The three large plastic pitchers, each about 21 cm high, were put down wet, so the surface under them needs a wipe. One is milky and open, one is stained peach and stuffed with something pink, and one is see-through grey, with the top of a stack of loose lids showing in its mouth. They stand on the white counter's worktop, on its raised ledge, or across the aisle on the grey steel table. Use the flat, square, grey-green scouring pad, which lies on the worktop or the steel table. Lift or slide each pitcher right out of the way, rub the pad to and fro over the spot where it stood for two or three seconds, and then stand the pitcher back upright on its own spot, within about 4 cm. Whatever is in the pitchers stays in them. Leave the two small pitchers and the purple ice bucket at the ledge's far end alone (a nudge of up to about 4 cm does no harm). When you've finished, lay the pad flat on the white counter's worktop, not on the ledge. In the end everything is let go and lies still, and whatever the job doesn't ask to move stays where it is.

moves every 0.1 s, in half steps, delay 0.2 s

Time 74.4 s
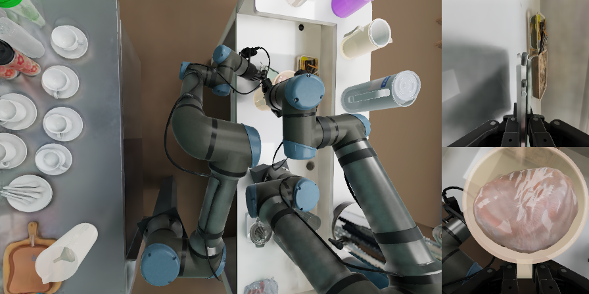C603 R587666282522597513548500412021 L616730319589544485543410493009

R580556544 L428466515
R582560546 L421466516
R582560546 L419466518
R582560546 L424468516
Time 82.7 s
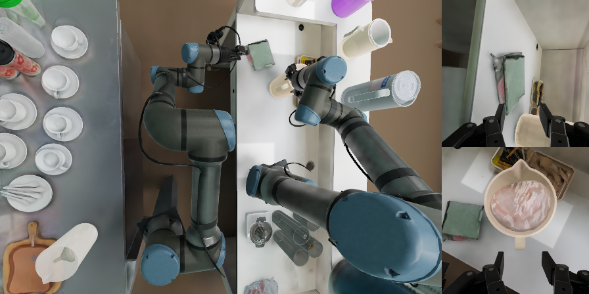C603 R623687303523597513548500412056 L584726347588541524539409511050

L497492503
L499492504
L499492504
L499494501
hold
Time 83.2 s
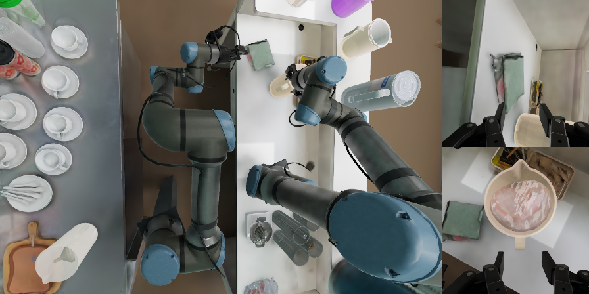C603 R623687303523597513548500412056 L584725347588541524539409511050

hold
hold
hold
hold
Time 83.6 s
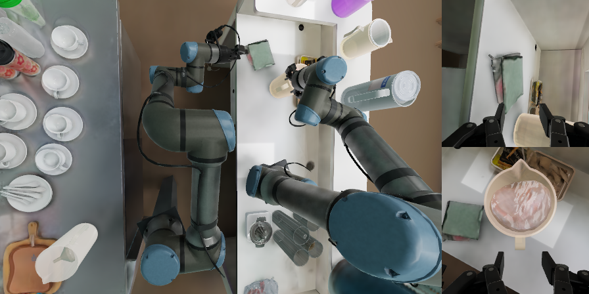C603 R623687303523597513548500412056 L584725347588541524539409511050

hold
hold
hold
hold
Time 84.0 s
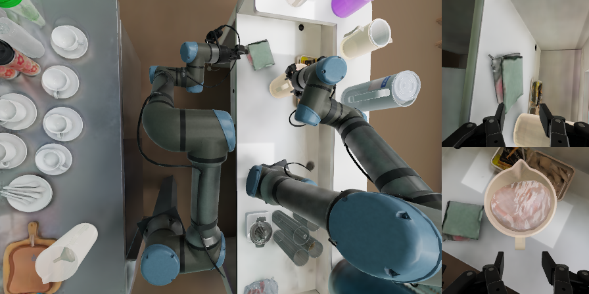C603 R623687303523597513548500412056 L583725347588541524539409511050

hold
hold
hold
hold
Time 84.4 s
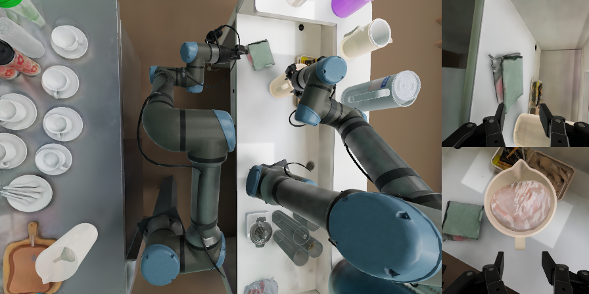C603 R623687303523597513548500412056 L583725347588541524539409511050

hold
hold
hold
hold
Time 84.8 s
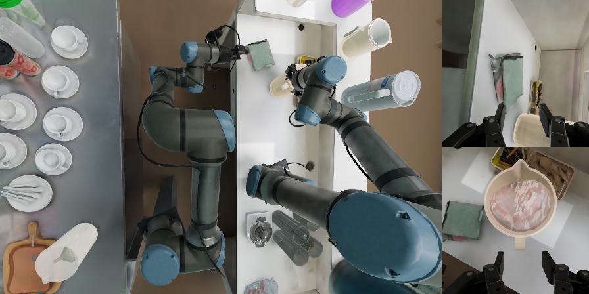C603 R623687303523597513548500412056 L583725347588541524539409511050

done
